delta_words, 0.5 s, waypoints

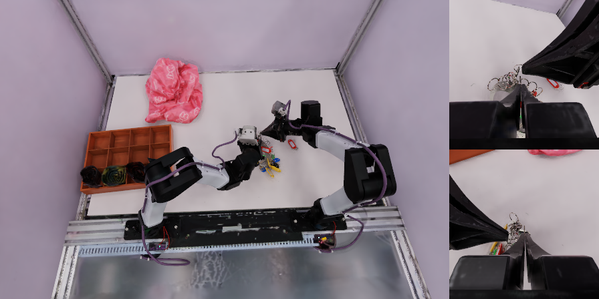R 153 831 514, -90 34 27, 29 1 96, 3. L 131 840 481, 34 15 93, 90 -35 -27, 2. Camera 947, 0 89 47, 100 0 0

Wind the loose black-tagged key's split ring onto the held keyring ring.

R right 0 close 3 L up 3 tipaway 0 close 2
